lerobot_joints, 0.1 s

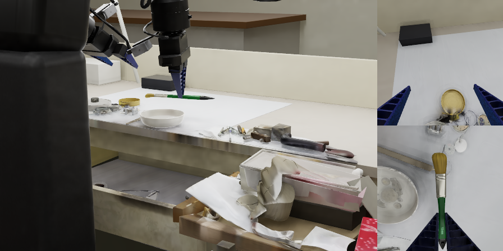R joints -81 -25 84 -79 -68 69 -125, 395 -15 57, 10 4 -99, 92 38 11, 12. L joints 4 7 0 -119 13 52 95, 440 212 109, 81 -13 -57, -14 -99 2, 103. Camera -790 -913 335, 78 58 -23, 59 -81 -1
{"right_j1.pos": -81.2, "right_j2.pos": -25.3, "right_j3.pos": 84.5, "right_j4.pos": -78.7, "right_j5.pos": -68.3, "right_j6.pos": 69.4, "right_j7.pos": -124.9, "right_grip.pos": 12, "left_j1.pos": 3.9, "left_j2.pos": 7.2, "left_j3.pos": -0.1, "left_j4.pos": -119.3, "left_j5.pos": 12.8, "left_j6.pos": 52.5, "left_j7.pos": 95.4, "left_grip.pos": 100}

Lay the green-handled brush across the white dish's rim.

{"right_j1.pos": -80.1, "right_j2.pos": -28.8, "right_j3.pos": 86.1, "right_j4.pos": -89.8, "right_j5.pos": -65.1, "right_j6.pos": 70.8, "right_j7.pos": -117.6, "right_grip.pos": 5, "left_j1.pos": 3.9, "left_j2.pos": 7.2, "left_j3.pos": -0.1, "left_j4.pos": -119.3, "left_j5.pos": 12.8, "left_j6.pos": 52.5, "left_j7.pos": 95.4, "left_grip.pos": 100}
